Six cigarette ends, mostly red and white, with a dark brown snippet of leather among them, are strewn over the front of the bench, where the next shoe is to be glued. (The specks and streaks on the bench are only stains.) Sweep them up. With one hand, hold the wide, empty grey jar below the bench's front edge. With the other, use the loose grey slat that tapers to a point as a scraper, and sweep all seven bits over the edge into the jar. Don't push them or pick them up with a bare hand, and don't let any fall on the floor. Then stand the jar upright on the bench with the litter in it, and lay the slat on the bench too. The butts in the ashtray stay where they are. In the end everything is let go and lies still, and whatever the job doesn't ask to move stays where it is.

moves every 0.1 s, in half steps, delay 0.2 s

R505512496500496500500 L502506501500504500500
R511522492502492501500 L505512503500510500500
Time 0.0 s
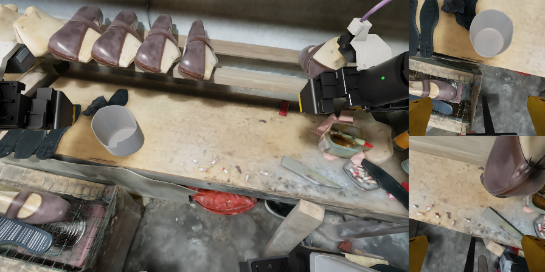C556 R565563313495588547600501510094 L429565300496590544600501507093

R523546482504482502500 L512524504503520499492
R526554475510474503500 L519530507504530500492
R519542481514470503500 L520522508507530499495
R514538485519464503493 L524514510513532497493
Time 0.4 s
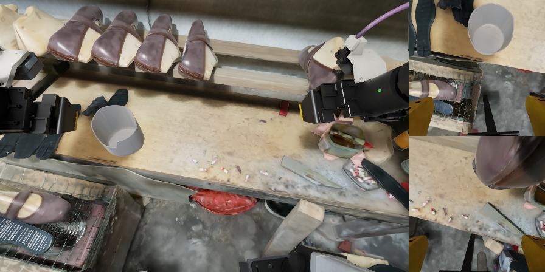C556 R569570310494590544599502511094 L429569300498591541600501503088

R514542489521460504493 L526512511515536497493
R515548488519462503500 L526514511513536496500
R515550488519458503500 L526518516513536497493
R514550489521456502500 L527522523513538497493
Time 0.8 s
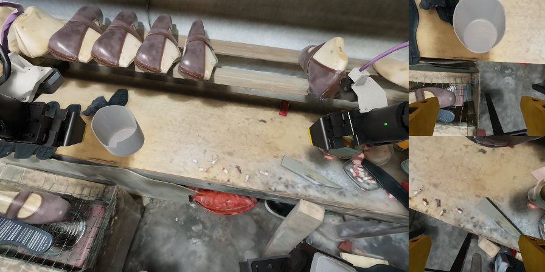C556 R575580305487589544598504521087 L432576301505592540599500488079

R514546491521458502500 L527524523511536497500
R514550491521456504493 L531526532512538495493
R516554495521456504493 L533534537512540495493
R518558496518458505500 L532538539510538494500
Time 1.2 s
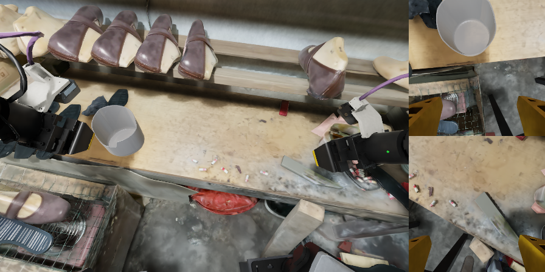C556 R580591302479587545594505535086 L434581302511591540596500473071

R517566498515458506500 L535544545507540495493
R521564499518456505500 L537544551508540493493
R518560500517460506500 L537542551508538493500
R520562501517460506493 L537546551508538493493
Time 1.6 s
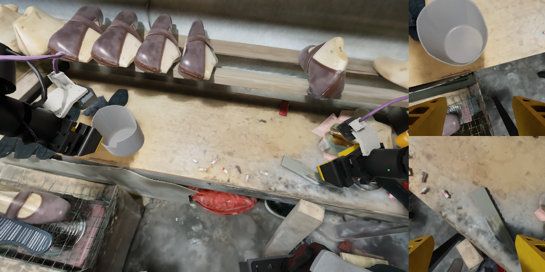C556 R585601300470584545587505549081 L437589307519590539591499458061

R518560505517462506493 L537544551508538493493
R516558504516464508500 L538542549508536493500
R505538503514474507500 L532528534508528493500
R501528503514476507500 L528524528506524492493
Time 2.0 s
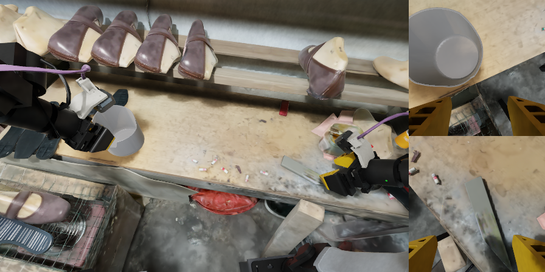C556 R591613300462582542578503563074 L440597315526590536583499444053

R498522504512480508500 L526518524505522494493
R499526502510482512500 L526522524504522493500
R499522502508486511500 L527520521504520493500
R501510503509488509500 L524512519504518493500
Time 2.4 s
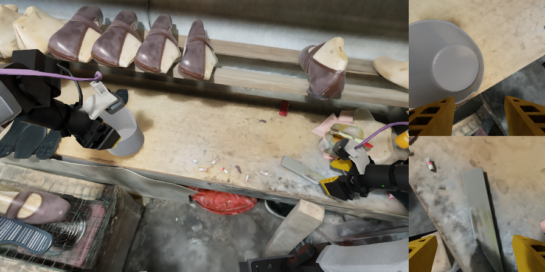C556 R594620300457581540570501571074 L442602319529589534577500436046

R500504504510490507500 L523506516504516493500
R499502506509492509500 L522508514502514492500
R501502507509492509500 L521506515502514492500
R501502507506492510500 L521504515503512490500
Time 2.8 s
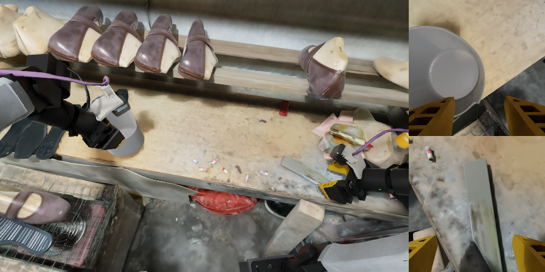C556 R595624299455580539566501575074 L443606321531589533572500431046

R499498506506494510500 L521500515505512491500
R495494504506496510500 L520492515505510491500
R494490504506498510500 L517490511504508493500
R491488504503500511500 L516490508504506493500
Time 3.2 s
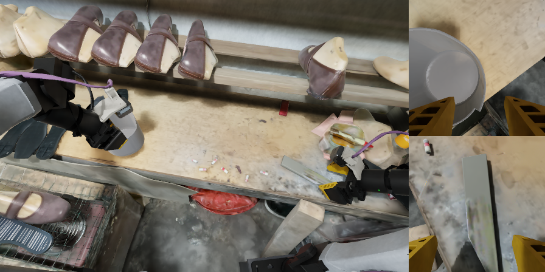C556 R597626300453580538563500578074 L444608322533589531570499429046

R491488504503500511500 L516488508504506493500
R491488504503500511500 L516488508504506493500
R490490502502500510500 L514490507502504492500
R487492498499500511500 L508492506503504495500
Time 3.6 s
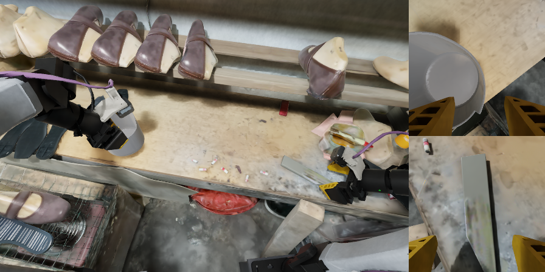C556 R597626300453579539563498578074 L445608322534589531569499428046

R487494495498500508500 L504494502
R489496495497502505500
R494498495
R496500495
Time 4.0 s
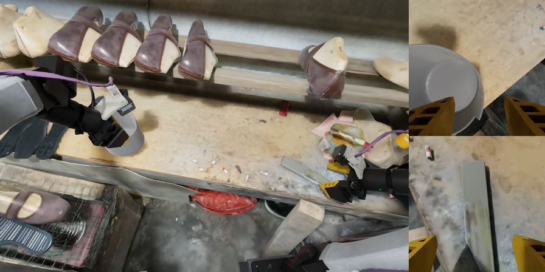C556 R596625301451577540563500578074 L446607324537587532567499426046

R497500496
hold
hold
R495512504500498500495 L508512502497500501500
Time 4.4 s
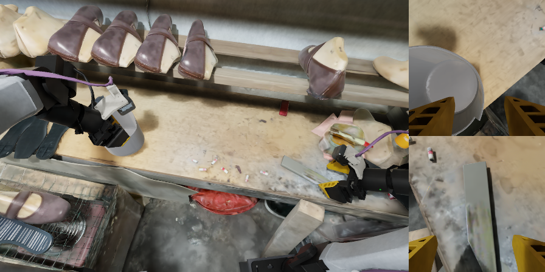C556 R596625301450577540563500578074 L447606324537587532567499426046

R492522512500494500495 L517524506497504501500
R490536515500492500500 L517540506
R491546518500492500500 L512548506
R493550519500492500500 L506548505
R496540516501494498500 L503542499
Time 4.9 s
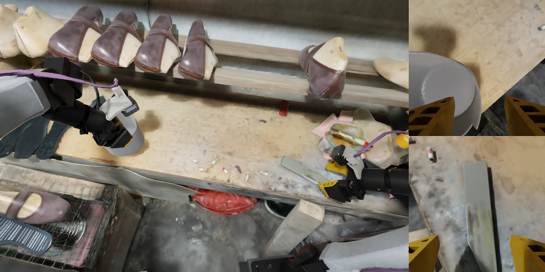C556 R596626301449577539562502579070 L449609324538587530565498424046

R500534513502496496500 L503540499
R499530511503496495500 L501536498
R497530510 L502538496
R498532508 L503540495
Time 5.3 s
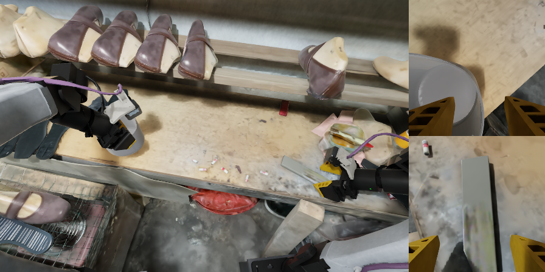C556 R595630302448577537560502580070 L449612325538587531565499424046

R498532508 L501540494
R498532508 L501538494
R499528506 L501532494
R497522505 L501526494
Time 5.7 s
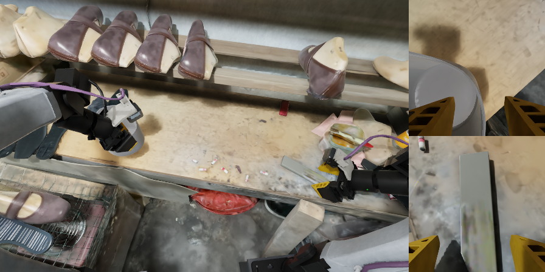C556 R595633303448577537560502580070 L449615325538587531565499424046

R497518505 L501522494
R497518505 L501522494
R497516505 L502522492
R497516505 L502518492
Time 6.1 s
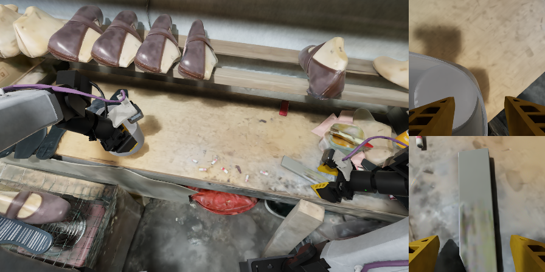C556 R595634303448577538560501580070 L449617326538587532565499424046

R497514505 L500510496
R498510504 L498504499
R501506503 L497502501
L496502498
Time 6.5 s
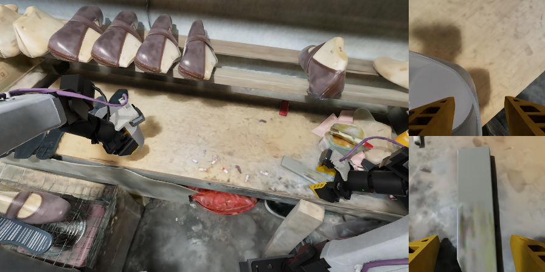C556 R595635303448577537559501581070 L450619325538587530565498424046

hold
hold
hold
hold
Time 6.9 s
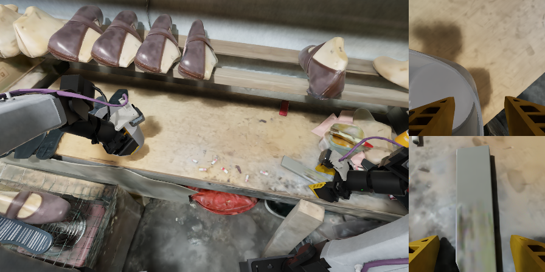C556 R595636303448577537559501581070 L449619325538587531566498425046

hold
R500502500500500500460 L500500500500502500460
R501502498500500500460 L500498500500502500460
R501502498500500500460 L500498500500502500475
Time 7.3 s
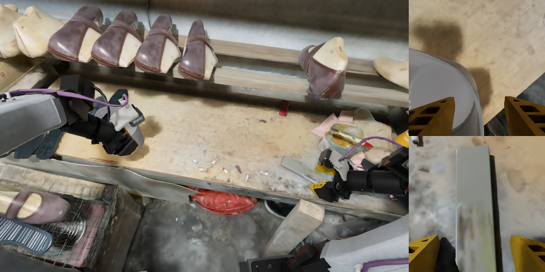C556 R595636304448577537559501581060 L449619325537588530566498425036

R502502496498500499465 L500500500500502500494
R502502496500500500465 L500498500500502500495
R502502496500500500465 L500498500500502500495
hold
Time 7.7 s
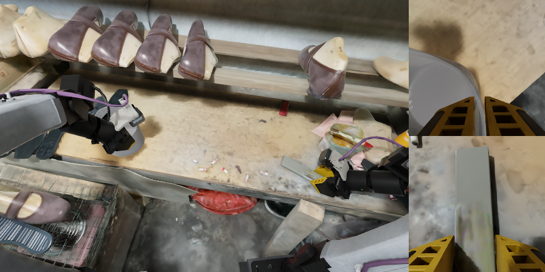C556 R595636304448577538559500581037 L449619325537588531566498425006

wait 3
L501482503
L501468503
L512450481
L522436462
L526428453507500499495
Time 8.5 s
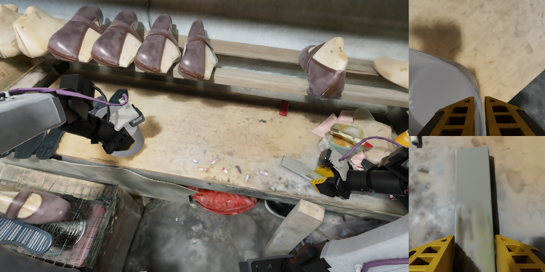C556 R595636304448577538559500581037 L449619324537588529565497424006

L544430441509504500495
L556444439509506500495
L566462433505510498495
L547474452504506500495
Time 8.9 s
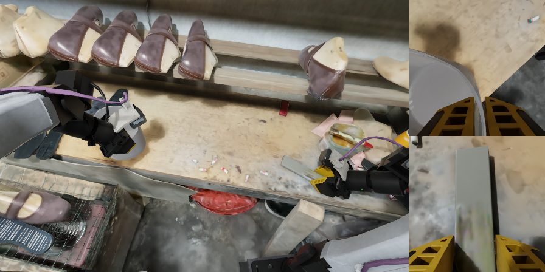C556 R595636304448577538559500581037 L454612317538588527563497422006

L543474457505504498495
L549472458509506500495
L561470448509508500495
L549470462510506498495
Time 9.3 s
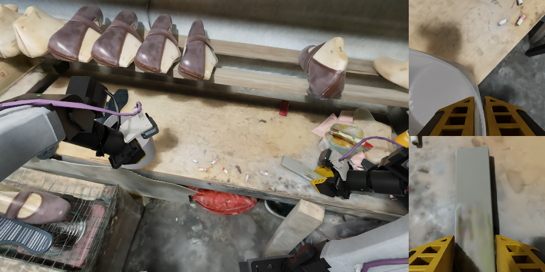C556 R595636304448577538559500581037 L463611308540589523557495418006

L547470466510504498495
L549476462509504500495
L560476450509506500495
L548474464510506498495
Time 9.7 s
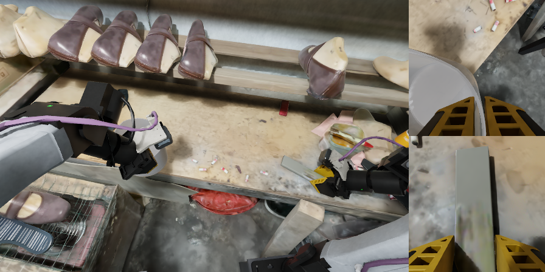C556 R595636304448577538559500581037 L472609301542589520551495414006

L544474467511504497495
L547476466510502498495
L558478453510506498495
L546474467511504497495
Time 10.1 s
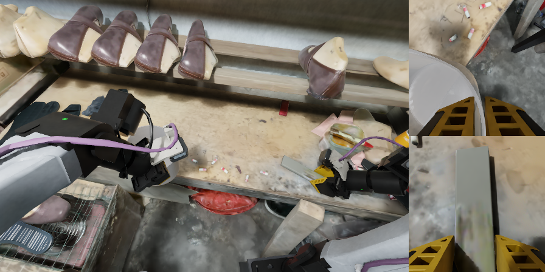C556 R595636304448577538559500581037 L481608293543589516544495410006

L544476471512502495495
L547478470512500495495
L561480460512506495495
L550476476513502493495
